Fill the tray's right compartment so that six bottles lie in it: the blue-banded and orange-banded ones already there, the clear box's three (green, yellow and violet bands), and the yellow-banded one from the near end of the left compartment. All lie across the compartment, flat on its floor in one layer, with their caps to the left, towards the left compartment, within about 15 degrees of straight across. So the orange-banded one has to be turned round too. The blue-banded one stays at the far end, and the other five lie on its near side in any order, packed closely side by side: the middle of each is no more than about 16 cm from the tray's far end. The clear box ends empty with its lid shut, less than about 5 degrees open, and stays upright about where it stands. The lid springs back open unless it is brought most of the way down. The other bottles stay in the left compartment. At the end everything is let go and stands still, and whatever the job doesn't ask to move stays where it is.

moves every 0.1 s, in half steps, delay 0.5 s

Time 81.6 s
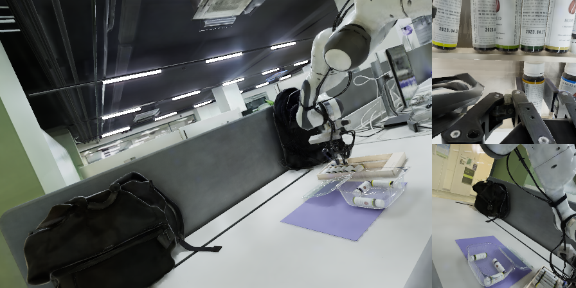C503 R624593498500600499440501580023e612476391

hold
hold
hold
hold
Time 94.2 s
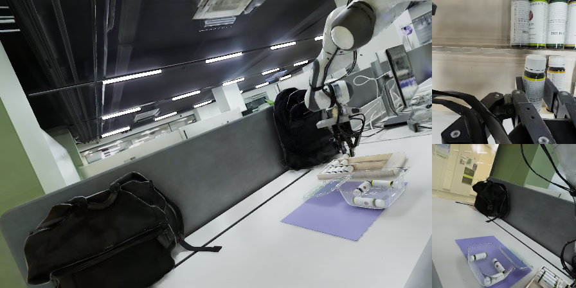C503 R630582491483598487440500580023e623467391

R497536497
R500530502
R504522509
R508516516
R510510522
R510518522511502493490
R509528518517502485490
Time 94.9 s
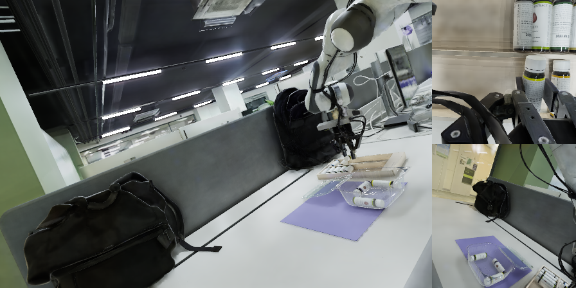C503 R630585489484598486440501580023e622468392

R506536515523502476490
R500540502527502466490
R497528503520502472490
R495514503514504480490
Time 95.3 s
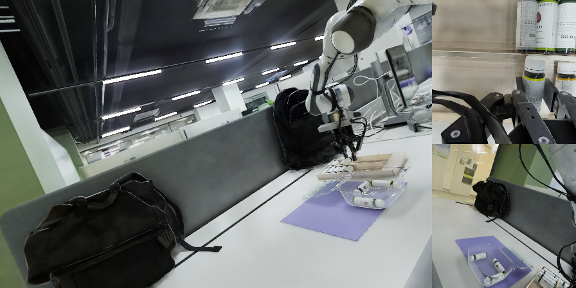C503 R630587489484598486440502580023e622469392

R496500507505504488490
R498498509502506493490
R499500511503506495490
R496500516503504495490
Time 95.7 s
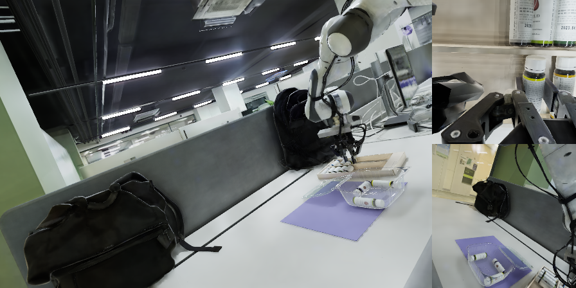C503 R630592492493600496439499579023e618469391

R493500520503504495490
R491502521503504495490
R494504518501504496490
R497506513
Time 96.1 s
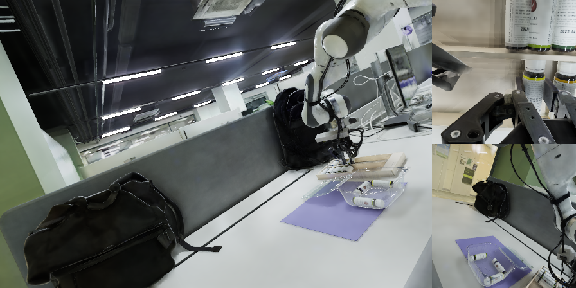C503 R628593493498600499439500579023e614469390

R500506508
R502506508
R501504506
R500504506
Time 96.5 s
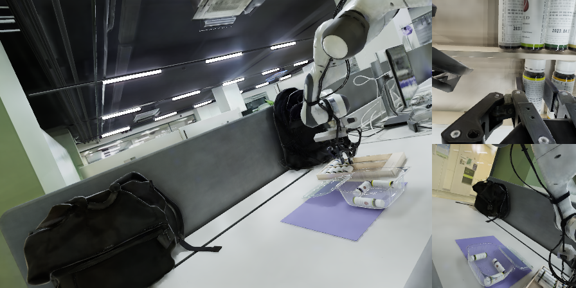C503 R627592494498600500439499579023e614469390

R499504504
hold
hold
hold
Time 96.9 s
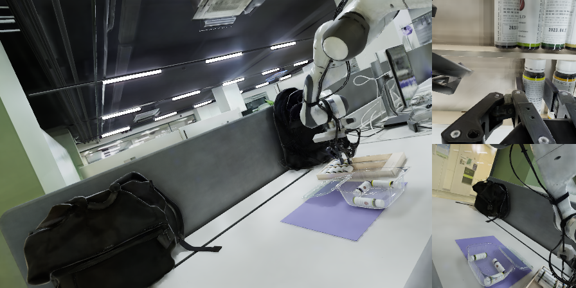C503 R627592495499600500440500580023e613470391

hold
hold
hold
hold
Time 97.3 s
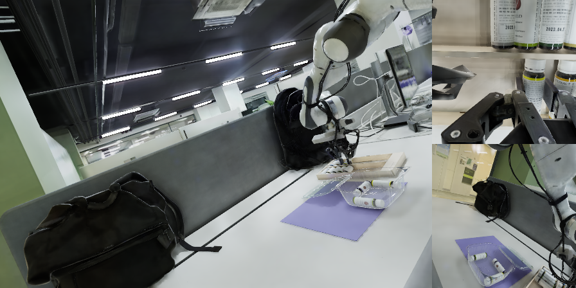C503 R627593495500600499441501580023e614471391

hold
hold
R500500498500500500514
R500502498500500500511
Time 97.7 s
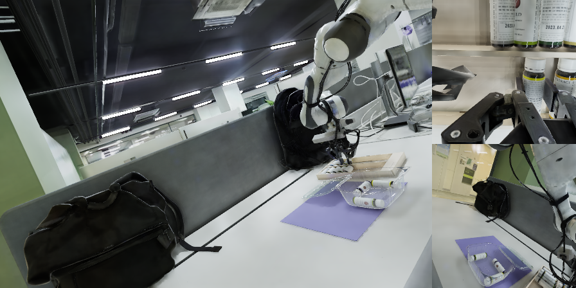C503 R627593496500600499441500581023e614471391

R500500498500500500511
R500498498
hold
R500496498
R500480498
R500462498
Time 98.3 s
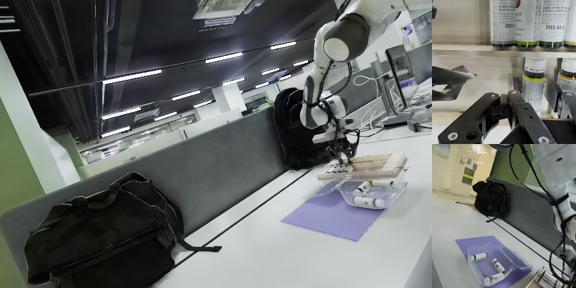C503 R627593496500600499441500581034e614471391

R500434498
R500406498
R495376481
R491356465500504500500
R480378431500506502500
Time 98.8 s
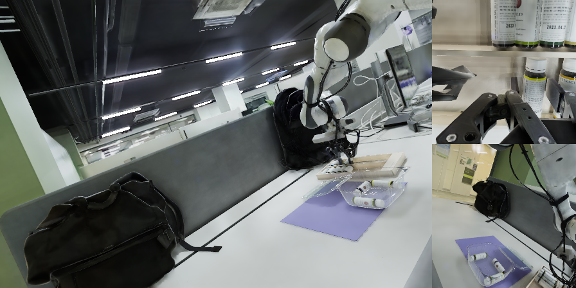C503 R627593496500600500441500580034e614470391

R471410402501508504500
R465440379501510504500
R465470371503510503500
R465486369505512503500
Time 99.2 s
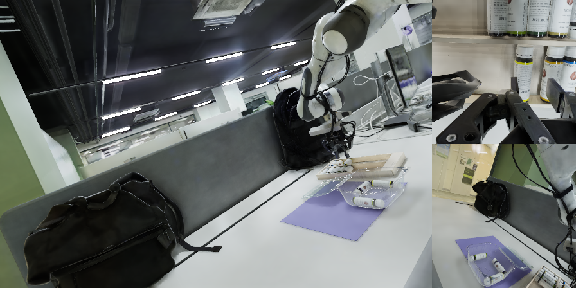C503 R627579498500600501440499580034e614463388

R466492366507512504500
R477492392507510504500
R477490394508512506500
R475488393508512506500
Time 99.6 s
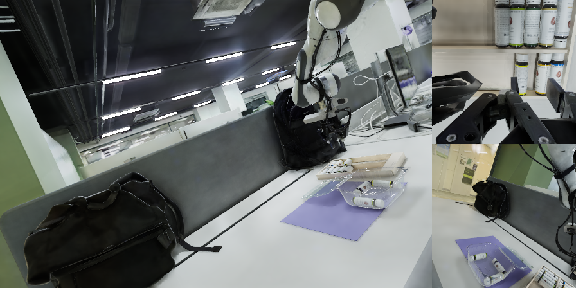C503 R622567489498600502442497581034e612450381

R471490386508514508500
R476490405508512506500
R473488400508512506500
R472488398508512508500
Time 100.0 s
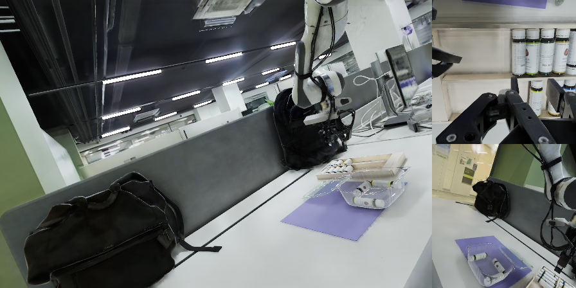C503 R617568476498600504444495583034e609440373

R470490388508512508500
R476490405508512506500
R477490401508512506500
R474490397508512508500
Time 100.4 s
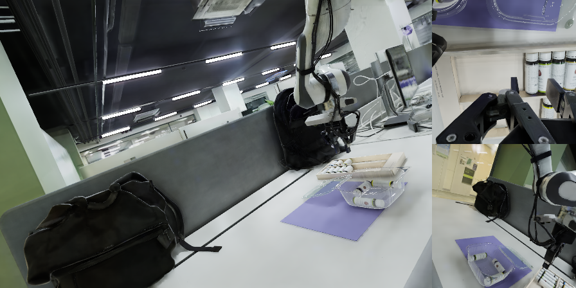C503 R614568467497600507447492584034e608434367

R472490388508514508500
R480490406508512506500
R479492402508512506500
R479494400508512506500
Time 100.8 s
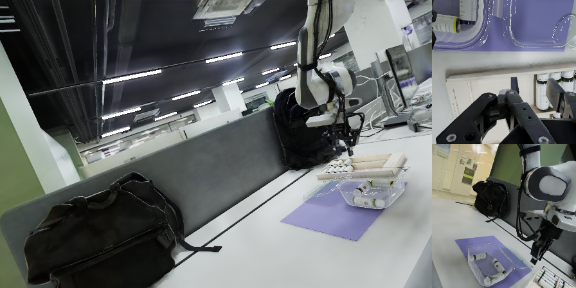C503 R609569456495599510450489586034e608429361

R477498392510512506500
R485498409507512504500
R492514426505510505500
R501524446505508503500
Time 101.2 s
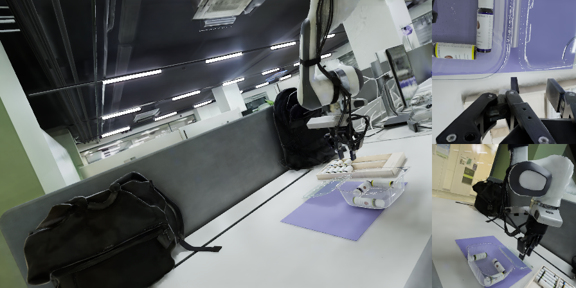C503 R604569444493599513453485587034e609424355

R506534459504506501500
R517536469504504499500
R522538474
R526534479
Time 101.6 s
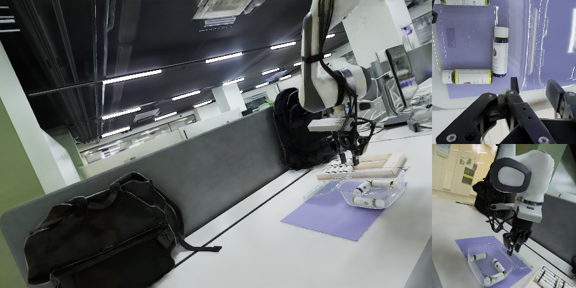C503 R598571434492598516457482588034e610422351

R525530483
R524522488
R523522492
R523522494
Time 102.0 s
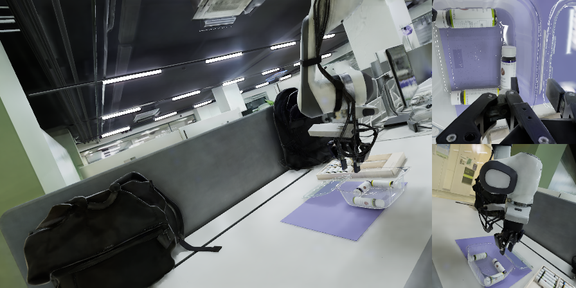C503 R595574430490598517459480589034e609422352

R524524496
R526520497
R526514497
R526508497
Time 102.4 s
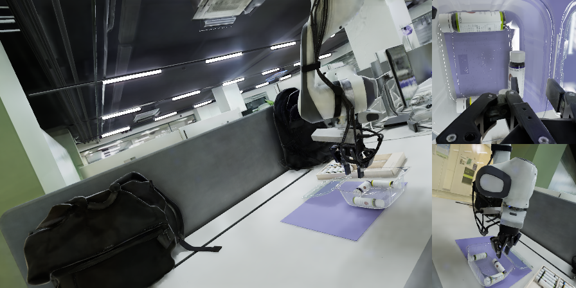C503 R596578428490598517459480589034e609424355

R524506498505502497500
R522504498505502497500
R524504498
R522506497
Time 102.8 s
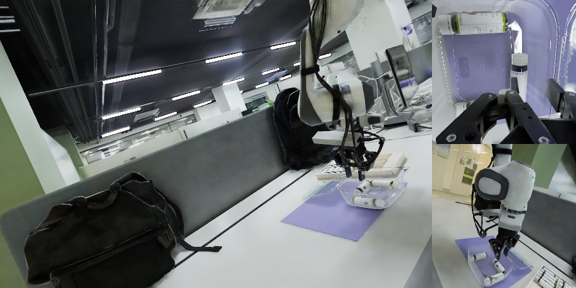C503 R595580427489598517459480589034e609425357

R516504496
R509502494
R503500495
R501498496
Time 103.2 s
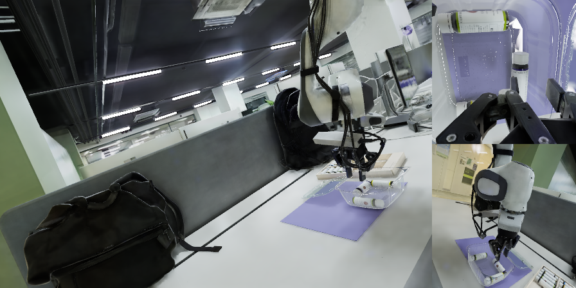C503 R596581428490598518460479589034e609426357

R499498496
R501498496
R501498496
R501498496
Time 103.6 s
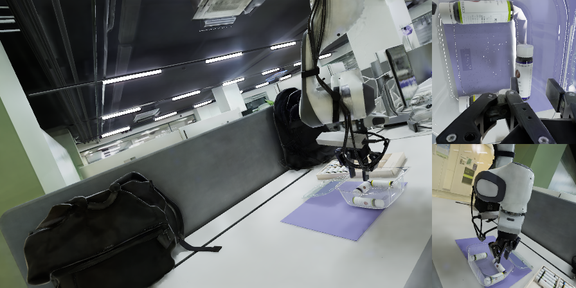C503 R598581428491598519460479589034e610426358

R501498496
R500496498
hold
R500496500
R500496500
R498514500500498500500
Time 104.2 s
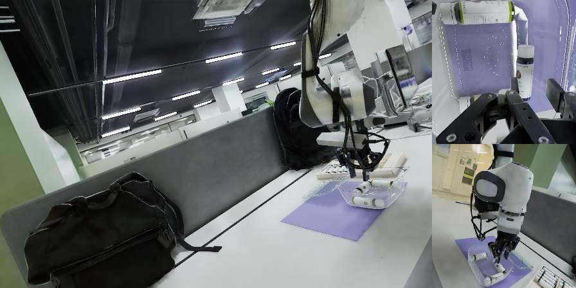C503 R599582427491598519460479589034e610426358

R496526501
R496538501500496500500
R499544504
R500544508
R498542515
R496540516
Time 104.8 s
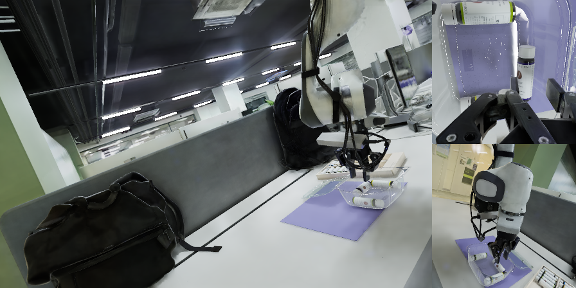C503 R598582427491598519459479589034e610427359

R496538516
R496532516
R496532516
R495532514
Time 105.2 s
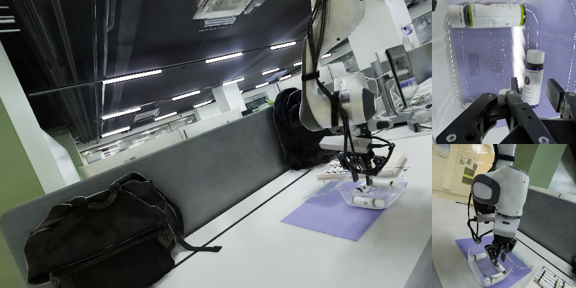C503 R599586425491598519458479588034e612429363

R495528514
R495524512
R497522511
R498522509
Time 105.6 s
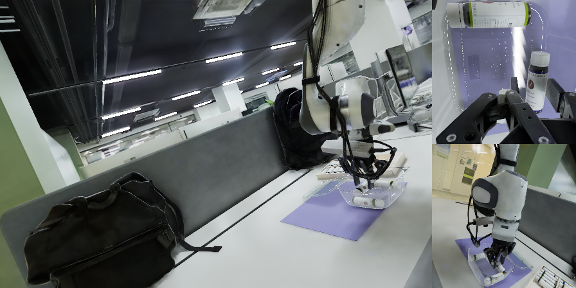C503 R599588425491598519458479588034e614431366

R498520509
R498520509498500500466
R498520507498500500466
R501518504498500500469
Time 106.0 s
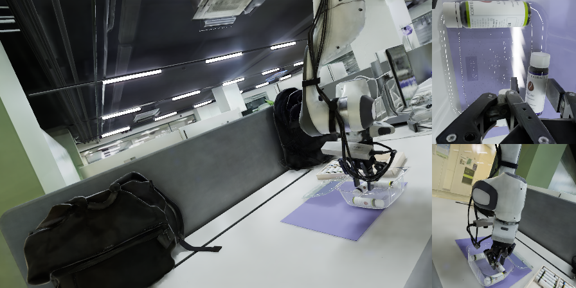C503 R598589426491598519458479588034e615432368

R502514500498500500477
R502514500498500500477
R502514500498500499477
R502514500e491508506
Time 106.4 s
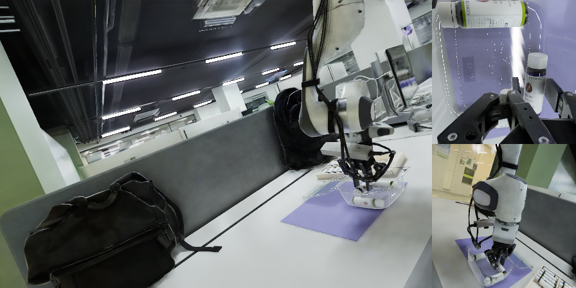C503 R598590427491598520458478588023e615433369

R501514498
R501514498
R501514498
R501514498
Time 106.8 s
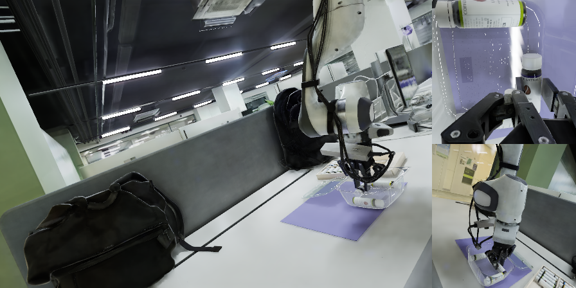C503 R598590427491598520458478588023e615433369

R501514498
R501514498
R501514498
R501514498
R501514498
R503514495
R503514495
R503514495
R503514495
R503514495
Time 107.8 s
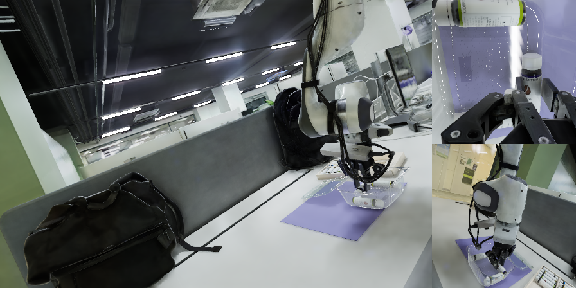C503 R598590428491598520457478588023e615433369

R503514495
R503514495
R499510486
R494508477
R494486475
R496466474
R495422472
R497380470
R498342482497502505490
R495322487496502509490
R494360477493502512490
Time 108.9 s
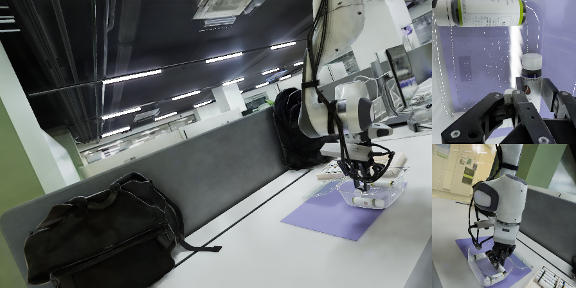C503 R598590428491598520457478588023e614432368

R510404489488502511490
R522444507486500510490
R531464531485498508490
R534478553485496506490
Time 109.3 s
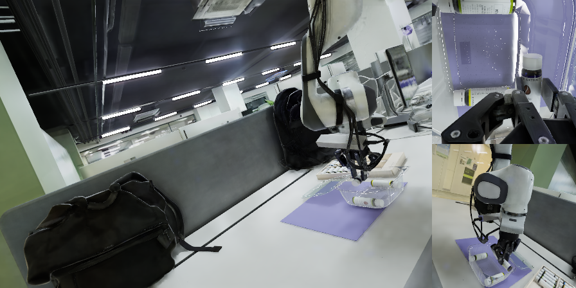C503 R600576431495598520454479587023e609425355

R534484570485492506490
R539494581485490506490
R527498559488492503490
R526502562488492503490
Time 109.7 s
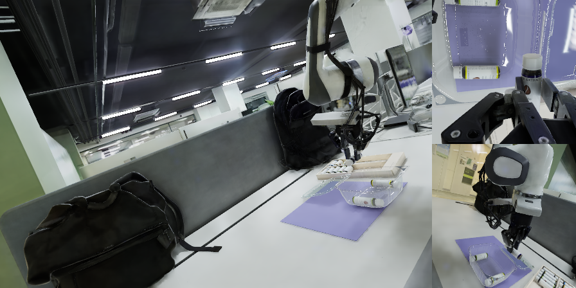C503 R603565434491598517455481587023e613419347

R524504564488490503490
R527502574486490503490
R519498559489492505490
R524496562488492503490
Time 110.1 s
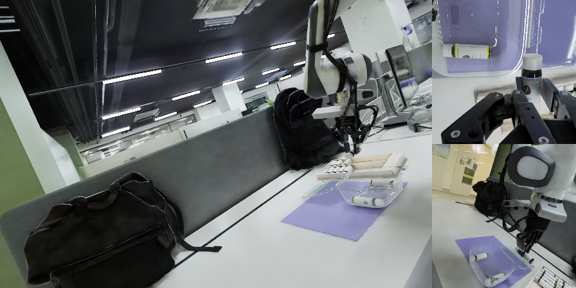C503 R610563444489599511453485587023e614421352

R525496568488492503490
R528496578486490503490
R520494561490492502490
R524496564488492503490
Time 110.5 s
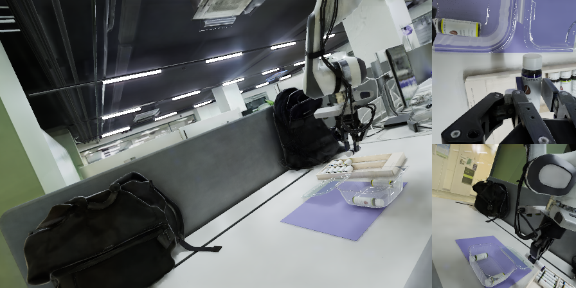C503 R615565452488599507450488586023e614425358

R525496568488490503490
R528494579486490503490
R520492563490492502490
R523496568488492503490
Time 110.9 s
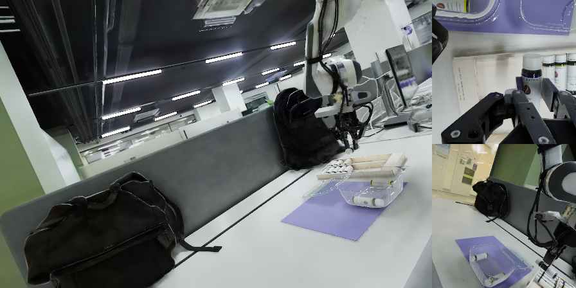C503 R621566463488599502448492585023e614431367

R522500571488490503490
R526502578486490503490
R519498565490492502490
R512514548491494504490
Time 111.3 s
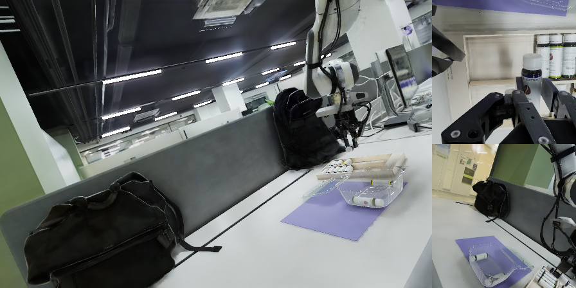C503 R627567472487599498445495583022e616439374

R502524532491496504490
R496528524493496504490
R493524520493496506490
R490514519495496505490
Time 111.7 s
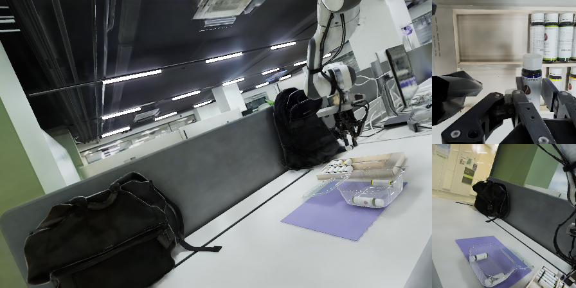C503 R631570481486599493443498582022e619447382

R490504517495498505490
R487496516495498505490
R487490514497498505490
R486490512497498505490
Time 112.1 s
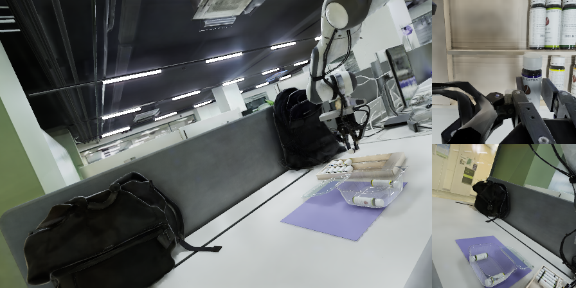C503 R634577484486598490442500581022e621455387

R485490508497500505490
R485492506497500505490
R485486506
R483480506
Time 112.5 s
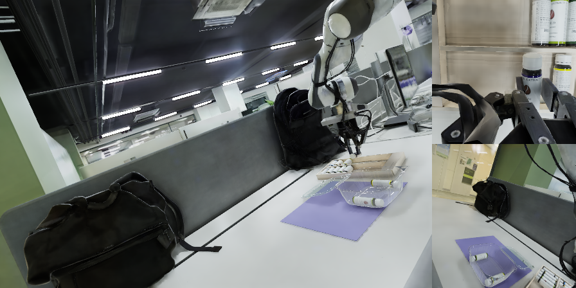C503 R634581486486598488441501581022e622460389

R483476506
R483474506
R483472506
R485474506
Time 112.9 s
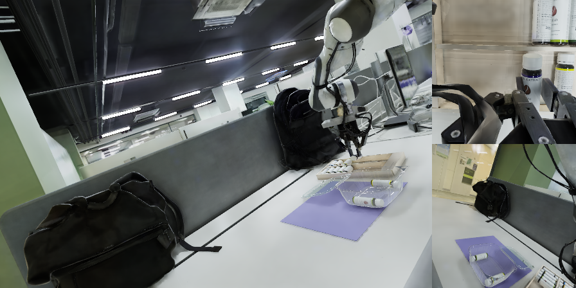C503 R635584486486598488441501580022e623462390

R490480502
R493488498
R497492495
R497496495
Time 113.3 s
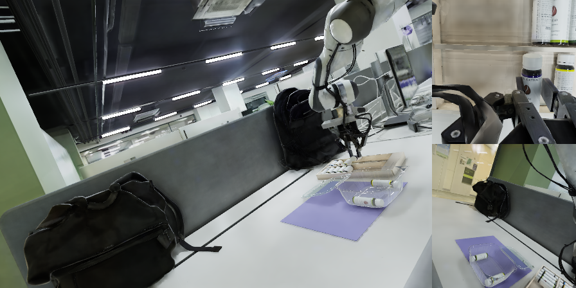C503 R634584486485598487440501580022e623463390

R497496495
R499498494
R499498494
R500500494
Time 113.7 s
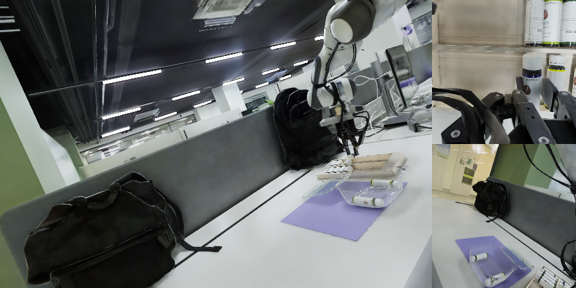C503 R633581487484598487440501580022e623463390

R500500494
R500500494
hold
hold
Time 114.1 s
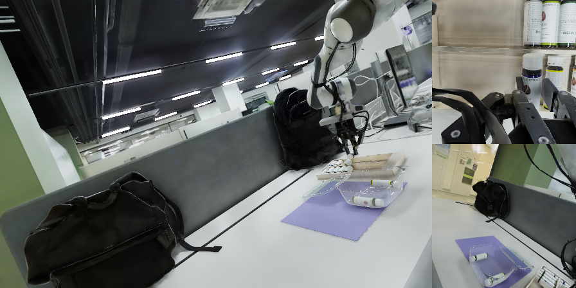C503 R632581487483598487440500580022e624462390

hold
hold
hold
R501502504
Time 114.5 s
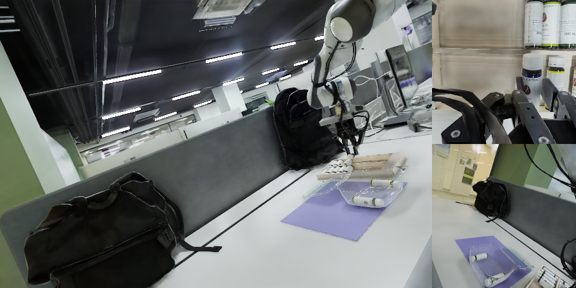C503 R633581487483598487441501581022e624462390

R501514504
R499524504
R499534504
R500544506
R505540511
R510534516
R513526519
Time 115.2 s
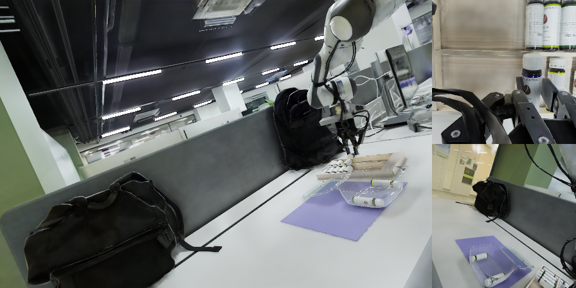C503 R632581486483598486441501581022e624462390

R517522525
R515528525510498491490
R512536524516498483490
R507544519522498474490
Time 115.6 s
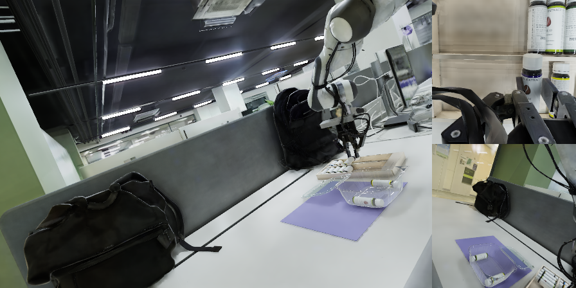C503 R632584485483598486441502581022e623462390

R501548506524498465490
R497534505517498471490
R500518506509498479490
R500500500500500500490
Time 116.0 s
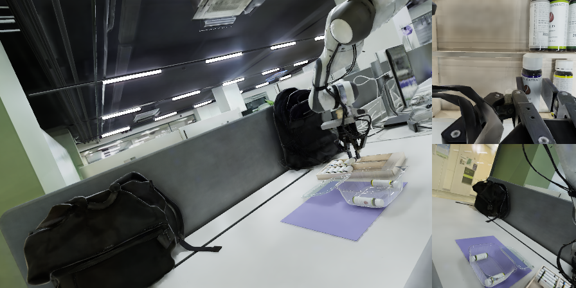C503 R633585486484598488441501581022e623463390

R500500500
hold
hold
hold
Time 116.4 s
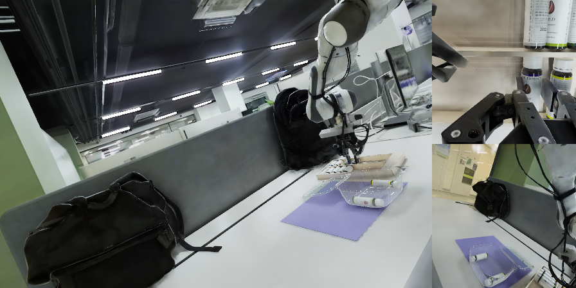C503 R630590488495600498441499581022e617463389

hold
R500502500500500500514
R500502500500500500512
R500500500500500500512
R502500500500500500505
R502498500
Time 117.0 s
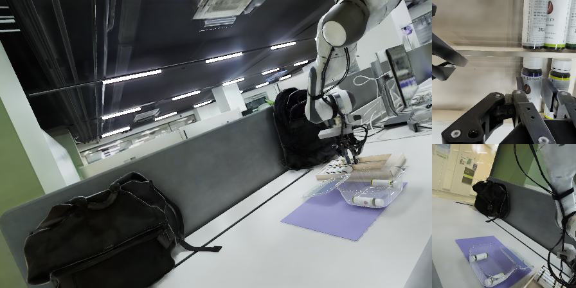C503 R630590488495600498441499581022e616463389

R502496500
R502480500
R502464500
R501436498
